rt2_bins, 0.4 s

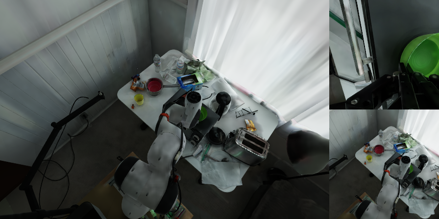R 495 102 251, 18 -1 -98, 98 -9 18, 4. Camera 40 -86 1268, 32 32 -89, 70 -72 0

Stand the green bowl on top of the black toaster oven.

0 128 128 125 128 128 128 255
